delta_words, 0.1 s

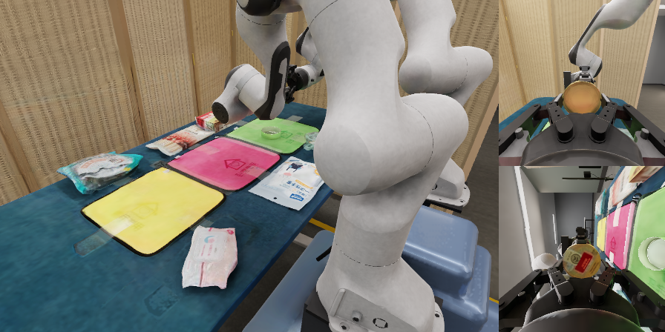R 115 332 1135, -58 0 -81, 0 100 0, 74. L 105 330 1131, 58 1 81, 81 0 -58, 74. Camera 520, 0 50 86, 100 0 0

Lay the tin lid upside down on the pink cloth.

R close 35 L right 0 close 40
